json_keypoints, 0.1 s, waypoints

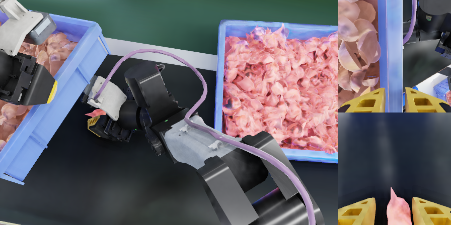R 342 190 22, 12 82 -55, 99 -15 0, 32. L 287 222 235, 18 -47 -86, -28 -87 41, 14. Camera 57 -9 800, 37 7 -93, 18 -98 0
{"right": {"points": [327.0, 91.4, 88.9, 316.1, 194.1, 22.3, 367.8, 186.2, 22.2]}, "left": {"points": [265.6, 278.5, 338.3, 282.3, 207.3, 241.7, 291.9, 237.1, 227.4]}}

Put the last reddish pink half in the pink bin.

{"right": {"points": [328.0, 91.5, 72.6, 320.8, 191.6, 2.7, 367.9, 183.1, 2.1]}, "left": {"points": [265.2, 278.9, 338.4, 283.7, 214.5, 238.3, 289.3, 231.9, 230.1]}}
